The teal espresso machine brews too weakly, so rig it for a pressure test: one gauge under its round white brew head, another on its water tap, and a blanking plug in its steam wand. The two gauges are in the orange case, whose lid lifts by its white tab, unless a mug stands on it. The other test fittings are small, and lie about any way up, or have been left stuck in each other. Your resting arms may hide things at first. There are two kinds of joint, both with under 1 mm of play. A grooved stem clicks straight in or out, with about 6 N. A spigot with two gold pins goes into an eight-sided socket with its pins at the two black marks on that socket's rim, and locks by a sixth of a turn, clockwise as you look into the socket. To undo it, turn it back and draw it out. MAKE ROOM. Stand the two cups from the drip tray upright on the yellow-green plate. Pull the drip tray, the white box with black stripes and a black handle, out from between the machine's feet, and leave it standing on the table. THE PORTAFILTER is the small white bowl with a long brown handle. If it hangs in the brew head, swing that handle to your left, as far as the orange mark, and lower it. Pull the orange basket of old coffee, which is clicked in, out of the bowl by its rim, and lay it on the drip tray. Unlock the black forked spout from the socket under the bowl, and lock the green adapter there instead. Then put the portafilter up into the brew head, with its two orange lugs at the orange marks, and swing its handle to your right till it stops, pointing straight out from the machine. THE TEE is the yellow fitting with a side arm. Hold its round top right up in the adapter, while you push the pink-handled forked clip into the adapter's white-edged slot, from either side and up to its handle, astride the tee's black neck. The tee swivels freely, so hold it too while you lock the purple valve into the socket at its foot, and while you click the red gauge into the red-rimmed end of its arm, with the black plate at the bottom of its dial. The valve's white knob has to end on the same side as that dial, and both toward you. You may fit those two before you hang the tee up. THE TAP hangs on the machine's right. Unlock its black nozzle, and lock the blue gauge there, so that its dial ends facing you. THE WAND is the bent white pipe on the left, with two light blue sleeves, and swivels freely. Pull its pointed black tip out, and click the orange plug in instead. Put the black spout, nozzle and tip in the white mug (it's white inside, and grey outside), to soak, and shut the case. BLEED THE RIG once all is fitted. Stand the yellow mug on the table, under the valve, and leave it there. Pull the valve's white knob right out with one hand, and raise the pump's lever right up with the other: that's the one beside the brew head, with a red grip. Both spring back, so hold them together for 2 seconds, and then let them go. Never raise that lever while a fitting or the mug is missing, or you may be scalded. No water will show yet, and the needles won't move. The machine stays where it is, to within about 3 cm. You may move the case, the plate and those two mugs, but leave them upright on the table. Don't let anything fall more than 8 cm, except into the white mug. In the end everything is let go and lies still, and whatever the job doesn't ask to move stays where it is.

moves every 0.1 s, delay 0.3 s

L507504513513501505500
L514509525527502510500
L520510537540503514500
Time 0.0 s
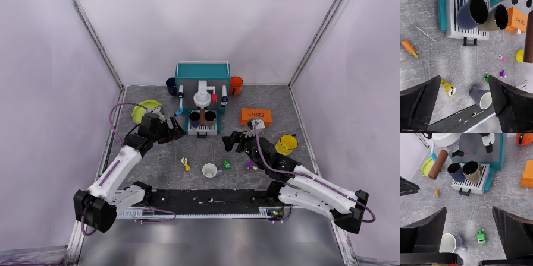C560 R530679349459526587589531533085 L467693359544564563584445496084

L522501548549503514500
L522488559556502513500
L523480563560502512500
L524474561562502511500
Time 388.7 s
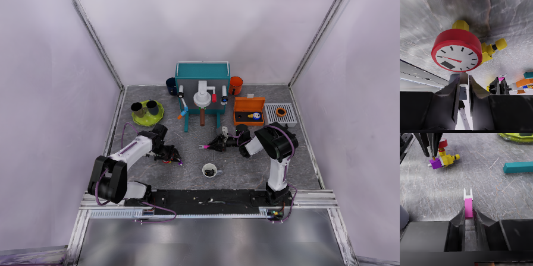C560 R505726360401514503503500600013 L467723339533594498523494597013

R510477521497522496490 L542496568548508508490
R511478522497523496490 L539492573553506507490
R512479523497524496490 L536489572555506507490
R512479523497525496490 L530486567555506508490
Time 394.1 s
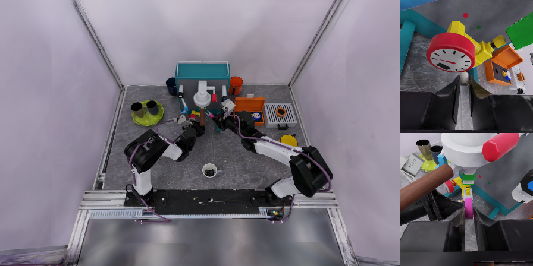C560 R512690383432517571572495570014 L497716390524519595574433495013

L501497500
L501497500
L501498500
hold
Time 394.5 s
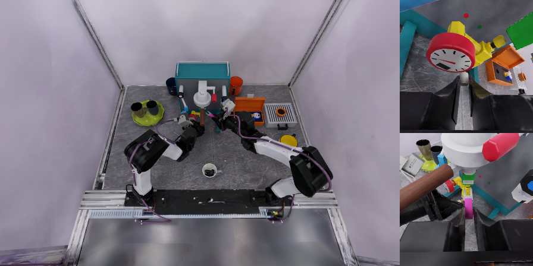C560 R512690383432517571572495570014 L497716390523520595575434495013

hold
hold
hold
L500496499
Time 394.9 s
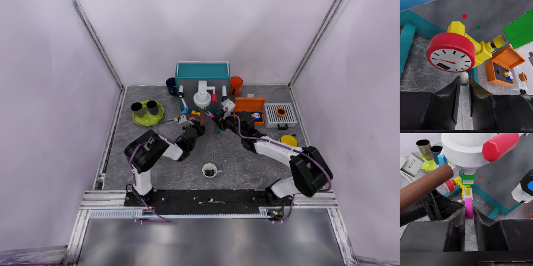C560 R512690383432517571572495570014 L497716390523519596576435495013

L501493499
L501492499
L501493499
L500498499
L499502499
L499504499
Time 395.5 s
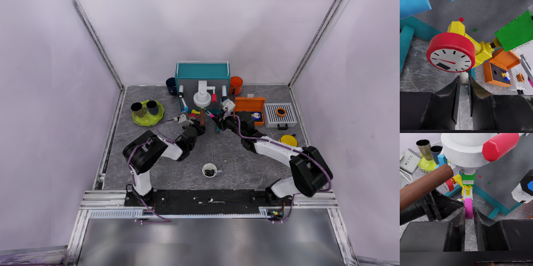C560 R512690383432517571572495570014 L497713390523518596575435494013

L499504499
L499503499
L500503499
L500503500
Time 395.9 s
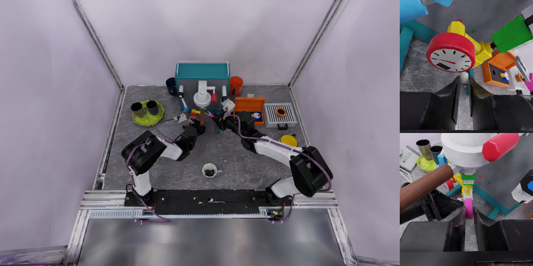C560 R512690383432517571572495570014 L497712390523518596575435494013

L500502500
hold
L500498500
L500495500
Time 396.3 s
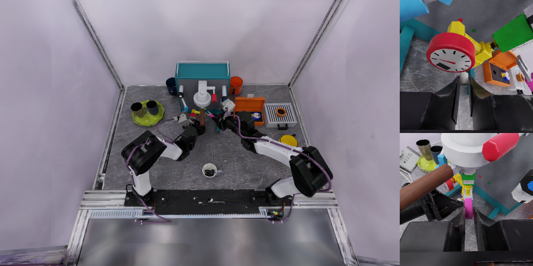C560 R512690383432517571572495570014 L497713390523518596576435495013

L500493500
L501490501
L501489501501499499490
L501491501
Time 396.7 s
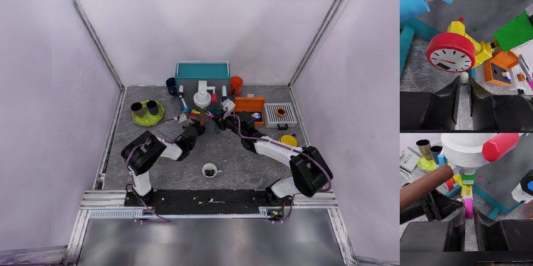C560 R512690383432517571572495570014 L497713390523519595576435495013

L500492501
L500491501
L500492501501500499490
L501490501
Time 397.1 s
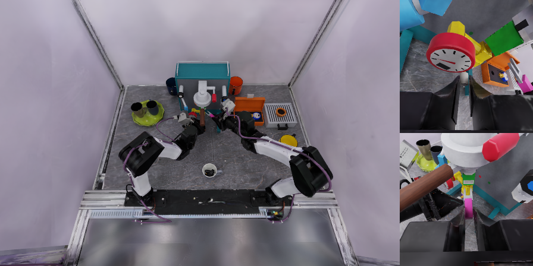C560 R512690383432517571572495570014 L497710390522518596576435495013

L501489502
L501489502
L502490502
L502492502502500498490
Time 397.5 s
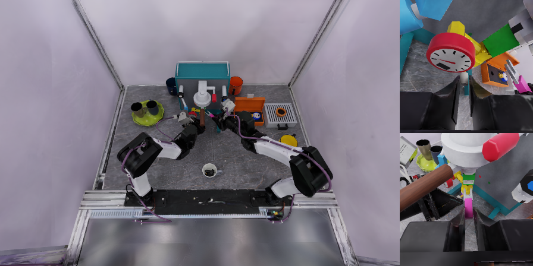C560 R512690383432517571572495570014 L497709390522519596576435495013

L502491502503500497490
L502491502503500497490
L502491502503500497490
L502492502503500497490
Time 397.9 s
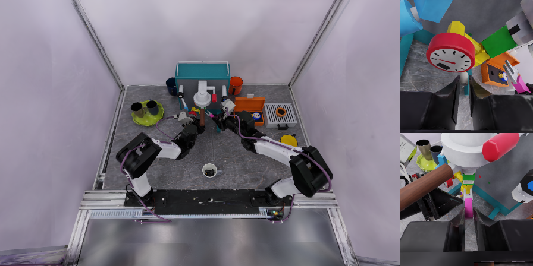C560 R512690383432517571572495570014 L497708390522519596576436495013

L502492502503500497490
L502492502502500497490
L502493502502500498490
L501494502
L501494502
L501494502
L501494502
L501494501
L501494502
L501494501
L501495501
L501495501
L501495501
L501495501
L501495501
L501495501
L501495501
R500500503498501504490 L501495501
R500500505496502507490 L501495501
R499500505496502507490 L501495501
R497499504498501506490 L501495501
R495496505499501504490 L501495501
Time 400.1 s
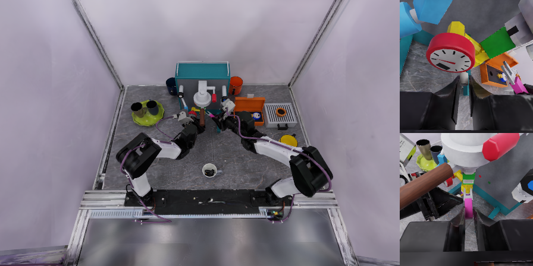C560 R512690383432517571572496570014 L497708390522519596576435495013

R493495506500500504490 L501496501
R494494506501500503490 L501496501
R495491506501500503490 L501496501
R496487505502501504490 L501496501
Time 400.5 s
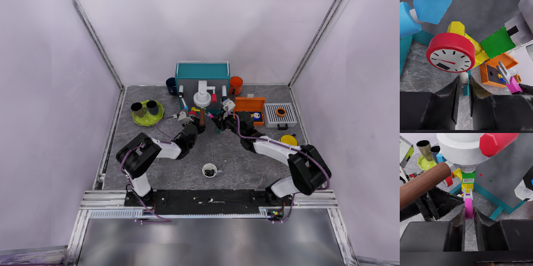C560 R512692384432518571572500569014 L497708390522519596576435495013

R496485505503501504490 L501496501
R496485505503501504490 L501496501
R497485505503500504490 L501496501
R497486505503500504490 L501496501
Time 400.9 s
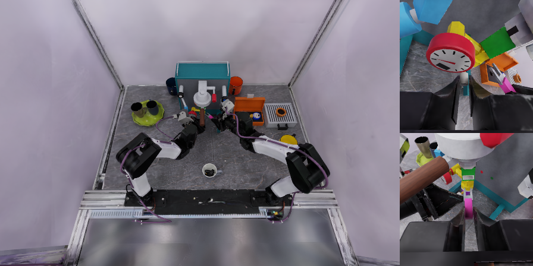C560 R511694384432519571572501569014 L497708390522519596576435495013

R497488504502500503490 L501496501
R497491503 L501496501
R498496501 L501496501
L501496501
R500503500 L501496501
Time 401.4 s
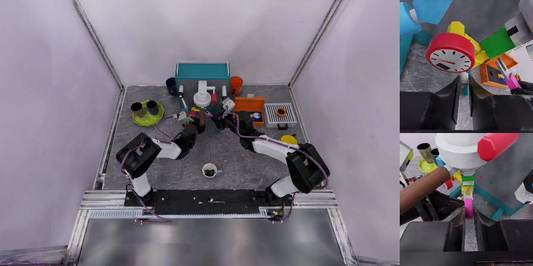C560 R511691385432516572573502569014 L497708390522519596576435495013

R501503500 L501496501
R501502500 L501496501
L501496501
L501496501
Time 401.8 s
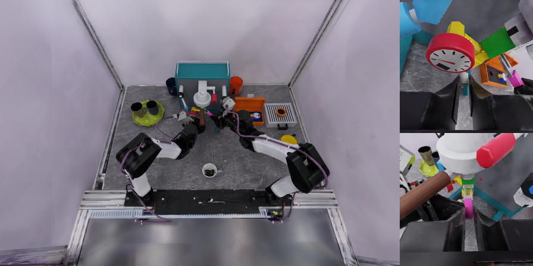C560 R510690385432515572573502569014 L497708390522519596576435495013

R499501501 L500498500
R498501503 L500499499
R498501504
R499501504
R500500502
hold
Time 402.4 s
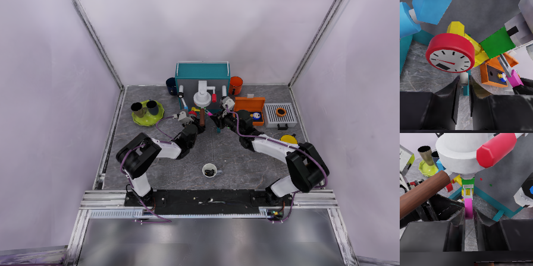C560 R510690386432515572573502569014 L497708390522519596576435495013

hold
hold
hold
hold
R498501501
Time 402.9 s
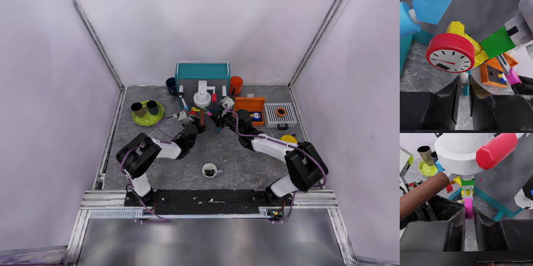C560 R510690386432515572573502569014 L497708390522519596576435495013

R497502503
R497502503
R498503502
R500502500
hold
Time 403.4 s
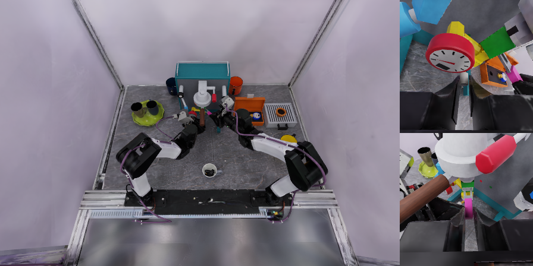C560 R509690387432515572573502569014 L497708390522519596576435495013

hold
hold
hold
hold
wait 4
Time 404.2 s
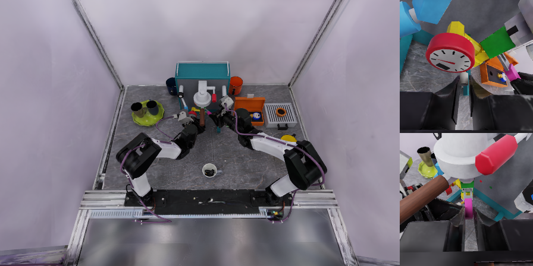C560 R509690387432515572573502569014 L497708390522519596576435495013

hold
L500498501
L500498501
R498501502
